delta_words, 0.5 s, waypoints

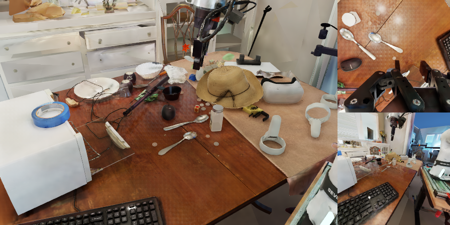R 92 359 819, -14 98 -13, -31 -17 -94, 41. Camera 694, 0 55 83, 100 0 0

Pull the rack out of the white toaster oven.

R left 68 down 33 near 2 tipaway 1 ccw 11 tipleft 4 close 11
